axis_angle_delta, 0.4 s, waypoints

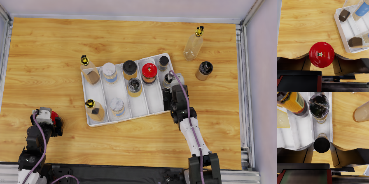R 345 -236 67, 59 12 -80, 19 -98 0, 57. L 237 284 98, 85 -7 -53, -7 -100 1, 67. Camera 17 -92 1465, 25 1 -97, 3 -100 0

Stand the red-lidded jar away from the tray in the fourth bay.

right position: -2.4 -1.5 7.9; rotation: -0.03 -0.40 -0.91 2.5; gripper: 5.7
left position: -0.3 -1.2 7.2; rotation: -0.24 -0.75 0.62 7.9; gripper: 5.4
